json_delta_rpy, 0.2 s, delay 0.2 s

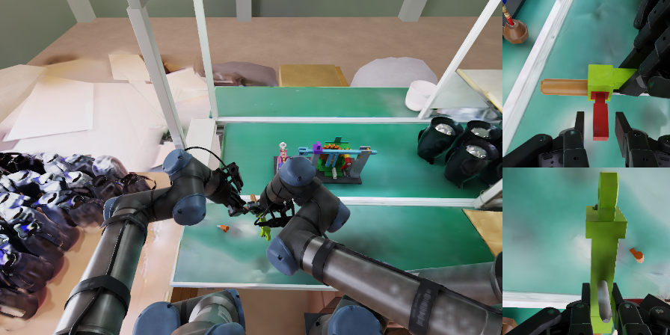R 341 -14 178, 17 27 -95, -27 94 22, 19. L 360 45 183, 9 -54 -84, -95 -29 9, 30. Camera -85 -1 914, 65 2 -76, 3 -100 -1

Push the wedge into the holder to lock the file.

{"right": {"grip": 0.00}, "left": {"position": {"x": -2.3, "y": 13.9, "z": 21.3}}}
